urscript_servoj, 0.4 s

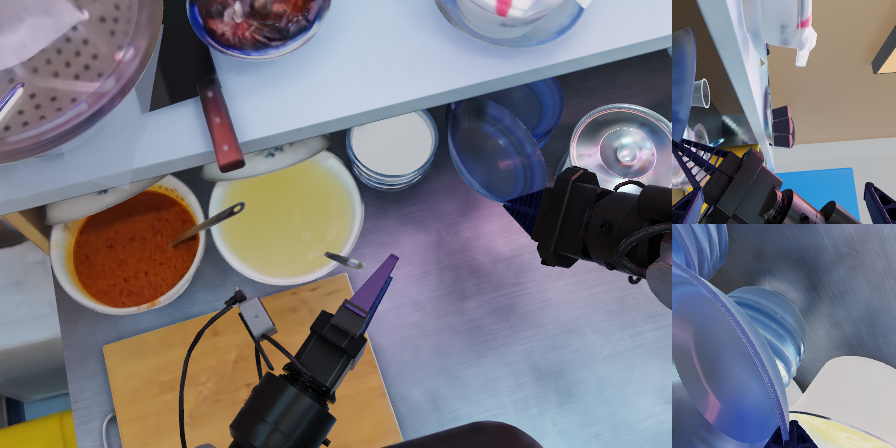R joints -4 -60 -13 -121 -71 64 44, 425 -293 201, 60 30 -74, -77 46 -44, 3. L joints -16 33 -44 -142 -8 33 -32, 342 -85 333, 68 -73 5, -5 1 100, 83. Camera 124 31 1084, 36 -10 -93, -26 -96 0
servoj([-0.0652, -1.0432, -0.2200, -2.1165, -1.2433, 1.1177, 0.7668]) # right
rq_move(249) # right
servoj([-0.2879, 0.5696, -0.7653, -2.4731, -0.1409, 0.5689, -0.5549]) # left
rq_move(51) # left

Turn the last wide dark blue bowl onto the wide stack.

servoj([-0.3055, -1.0847, -0.0310, -1.9634, -1.0927, 1.1786, 0.7940]) # right
rq_move(255) # right
servoj([-0.2845, 0.5757, -0.7617, -2.4738, -0.1417, 0.5694, -0.5623]) # left
rq_move(47) # left
